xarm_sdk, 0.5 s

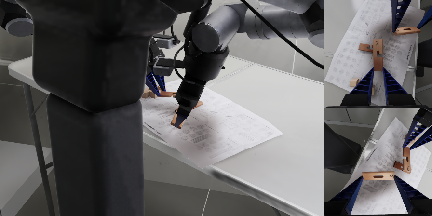R 212 -30 57, 4 46 -89, 89 39 24, 90. L 279 103 49, 9 -53 -85, -98 -18 0, 28. Camera -636 -734 643, 66 60 -46, 67 -74 0
right.set_servo_cartesian([211.6, -30.0, 57.0, 164.9, -23.3, 119.9])
right.set_gripper_position(737)
left.set_servo_cartesian([279.1, 103.1, 48.7, 179.7, -32.2, -79.3])
left.set_gripper_position(227)

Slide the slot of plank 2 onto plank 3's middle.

right.set_servo_cartesian([218.7, -47.3, 60.1, 166.8, -32.9, 99.5])
right.set_gripper_position(646)
left.set_servo_cartesian([277.1, 73.1, 47.0, 180.0, -32.3, -83.2])
left.set_gripper_position(141)
